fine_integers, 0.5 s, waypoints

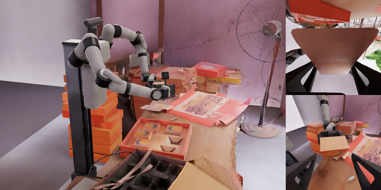R 417 42 223, -46 87 -18, 88 46 -4, 89. L 373 111 182, 61 -79 -7, 79 62 -5, 80. Camera 906 -1661 824, -32 88 -34, 94 34 0
41684,4228,22257,-9664,-15351,-7491,8859,37258,11118,18217,7095,15406,-7242,7978

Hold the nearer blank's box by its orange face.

40889,5855,21857,-9648,-15335,-7421,8999,37245,11124,18284,7041,15503,-7120,7603
